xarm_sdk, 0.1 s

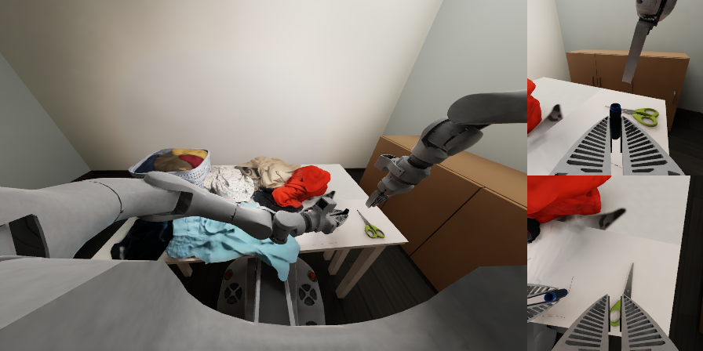R 221 -423 131, 23 6 -97, 24 -97 0, 16. L 198 -306 90, 43 -84 -33, -89 -45 -2, 14. Base. Camera -237 26 583, 83 1 -56, 1 -100 -1
right.set_servo_cartesian([221.2, -423.3, 130.7, 179.9, -13.8, 13.8])
right.set_gripper_position(116)
left.set_servo_cartesian([197.6, -306.3, 89.8, -175.7, -70.9, -67.5])
left.set_gripper_position(100)
base.move(0.0, 0.0, 0.0)

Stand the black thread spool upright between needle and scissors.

right.set_servo_cartesian([221.5, -423.2, 130.8, 179.9, -13.8, 13.9])
right.set_gripper_position(127)
left.set_servo_cartesian([194.7, -323.7, 76.1, -178.1, -73.0, -64.6])
left.set_gripper_position(60)
